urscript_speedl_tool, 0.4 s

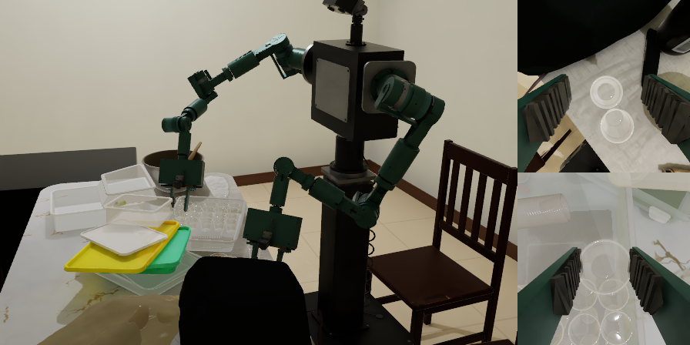R -276 783 1798, -6 86 -50, -99 0 13, 41. L 15 795 1384, -19 89 -41, -90 1 44, 63. Camera 888, 0 34 94, 100 0 0

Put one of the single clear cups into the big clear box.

speedl(in_tool([0.002, -0.001, 0.011, 0.00, 0.00, 0.00]), a=5) # right
rq_move(130) # right
speedl(in_tool([-0.004, 0.003, 0.009, -0.01, 0.00, 0.00]), a=5) # left
rq_move(56) # left
